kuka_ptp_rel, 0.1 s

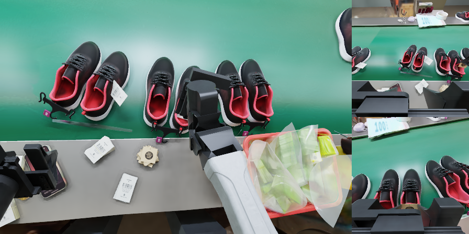R joints 11 111 85 -23 16 19, 486 -146 106, 68 -14 -72, -22 -97 -2, 45. L joints 0 72 73 -42 -1 1, 338 214 240, 76 2 -65, 1 -100 -2, 74. Camera 339 -8 661, 18 -16 -97, -3 -99 16

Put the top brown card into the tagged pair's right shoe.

R: PTP_REL {A1 -0.01, A2 0.25, A3 0.05, A4 -0.07, A5 -0.01, A6 0.01}
R: GRIP(41.8)
